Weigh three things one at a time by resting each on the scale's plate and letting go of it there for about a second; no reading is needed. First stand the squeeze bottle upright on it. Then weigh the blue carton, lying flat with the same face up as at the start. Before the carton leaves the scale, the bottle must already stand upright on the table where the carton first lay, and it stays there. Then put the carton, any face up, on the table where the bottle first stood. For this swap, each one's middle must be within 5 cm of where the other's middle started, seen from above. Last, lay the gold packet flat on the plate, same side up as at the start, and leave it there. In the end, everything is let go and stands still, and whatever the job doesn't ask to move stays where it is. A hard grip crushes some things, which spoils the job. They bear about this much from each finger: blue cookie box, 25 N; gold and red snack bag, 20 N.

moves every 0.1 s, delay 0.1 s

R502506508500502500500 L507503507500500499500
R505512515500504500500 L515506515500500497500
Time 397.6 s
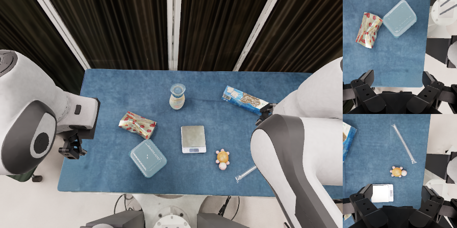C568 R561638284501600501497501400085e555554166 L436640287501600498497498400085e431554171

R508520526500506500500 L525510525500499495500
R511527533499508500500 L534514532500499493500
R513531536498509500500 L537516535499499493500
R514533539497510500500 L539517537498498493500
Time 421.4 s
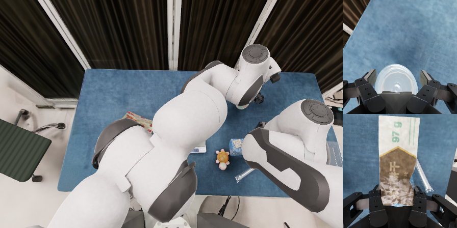C568 R578684290500600500502500400046e558546203 L584689351534593514538500407081e484598261

L497500501
L498498500
L499498499
L499499498
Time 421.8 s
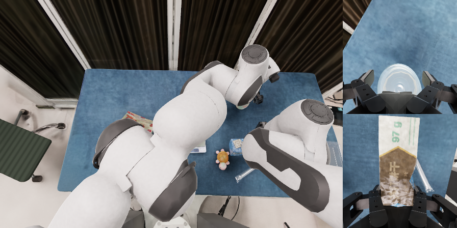C568 R578684290500600500502500400046e558546203 L584690352533593514538501408085e484598261

L499499498
L499499498
L499499498
L496490497
L493482496
L487466493
L481454490
L478452487
L476455485497501502500
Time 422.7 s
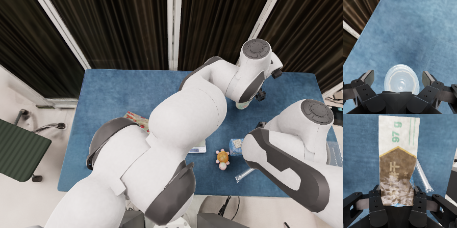C568 R578684290500600500502500400046e558546203 L583681353535592516539502408085e483594260

L480472484497501502500
L484487486497501502500
L489499487497501502500
L491504489497501502500
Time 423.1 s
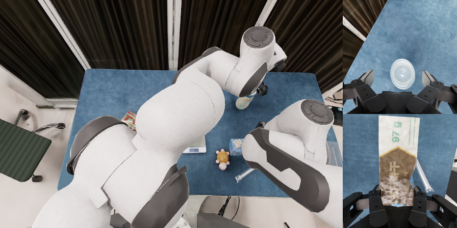C568 R578684290500600500502500400046e558546203 L579671352534593516539502408085e479586258

L493504491497501501500
L494502493
L495499494
L497498495
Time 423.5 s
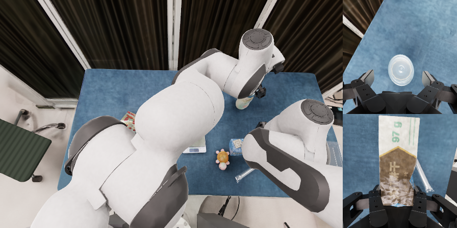C568 R578684290500600500502500400046e558546203 L578672350533593515539501408085e479585257

L499497496
L500498498
hold
hold
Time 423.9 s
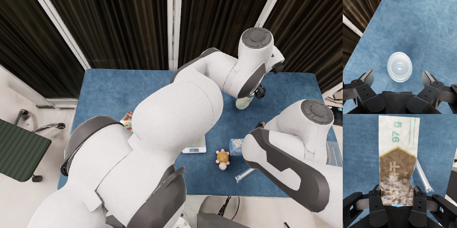C568 R578684290500600500502500400046e558546203 L577671349533593514539500408085e478584257

L502502500
L502501501
L502501501
L502501501
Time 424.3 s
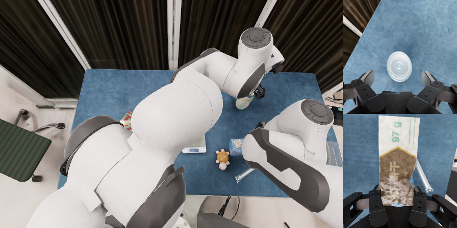C568 R578684290500600500502500400046e558546203 L577672349533593514538500407085e478583257

L502501501
L502501501
L501501502
L501501502
L501501502
L501501502
L501501502
L501501502
L501500502
L501500502
L502500502
L502499502
L492500499
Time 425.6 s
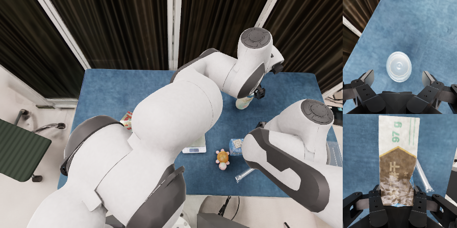C568 R578684290500600500502500400046e558546203 L577672349533593513538500407085e478584257

L481500496
L467500491500503502500
L454499486500506503500
L450496481500508504500
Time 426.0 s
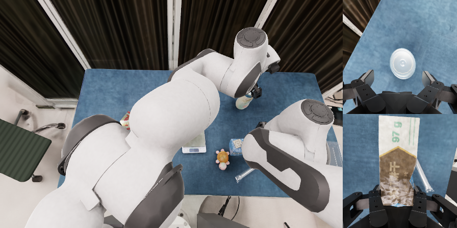C568 R578684290500600500502500400046e558546203 L573673350533594513536500407085e476582257

L447493477500509505500
L446493474500510505500
L445494472500511505500
L457495475500508504500
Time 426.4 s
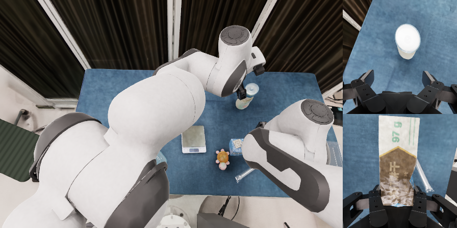C568 R578684290500600500502500400046e558546203 L560673348530595510528502404085e470576256

R494500502 L456496475500508505500
R488500504 L454496474500509505500
R482500506 L449497473500510506500
R485500505 L457497476500508505500
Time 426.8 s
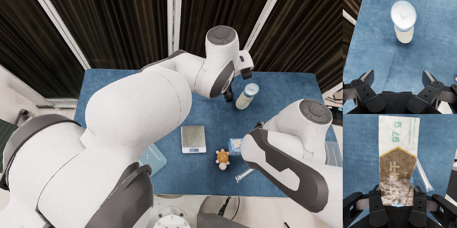C568 R576684291500600500503500400046e558546203 L549673345527596508519503402085e465570253

R477500508 L455497476499508505500
R470501510 L453497475499509505500
R463501513 L447498473499510506500
R470502511 L457498476499508505500
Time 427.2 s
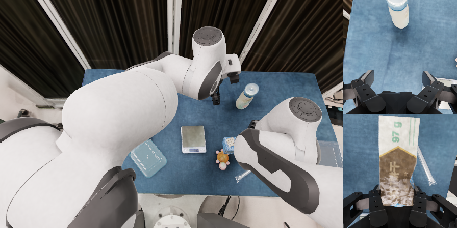C568 R570683292501600500503500400046e557546203 L538673342524597506510504401085e460566250

R468503512 L455498475499508506500
R466504513 L453499474500509506500
R460505515 L448501473500511507500
R468506513 L456500477500508506500
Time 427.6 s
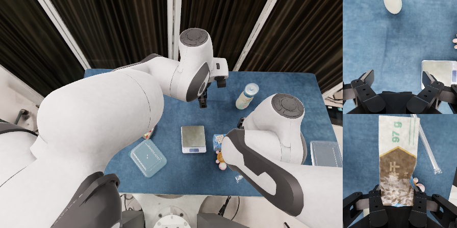C568 R560682295501600501503501400046e556546203 L527674339521598504501504400085e456562247

R468507513 L454501477500509507500
R468508513 L451502477500510507500
R464509514 L445503475500511508500
R471508512 L454502479500508507500
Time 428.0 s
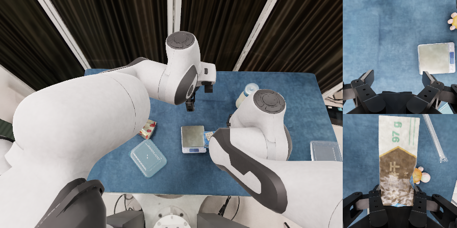C568 R551682298501600501503501400046e555546206 L516675336518598502492503400085e453559245

R471509512 L452502478501508508500
R471510512 L450503478501510508500
R468511513 L445505476501511509500
R474511511 L455503480501508507500
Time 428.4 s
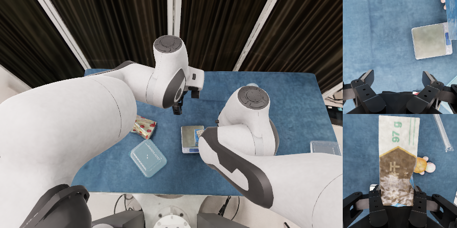C568 R543683300501600501503501400046e554547209 L505677333514599500483503401085e449557242

R473512512 L453503480501508507500
R473513512 L451504480501510507500
R473513513 L450504479501510508500
R471515513 L446506479501510508500
